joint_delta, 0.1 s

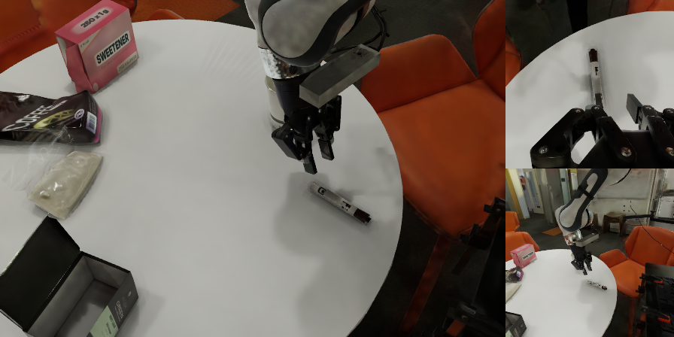R joints -24 33 18 -113 -5 120 12, 492 -33 100, -41 14 -90, 28 96 2, 39. Camera 326 486 755, 30 -54 -79, -87 -49 0

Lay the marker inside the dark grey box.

R522588481570456486473506
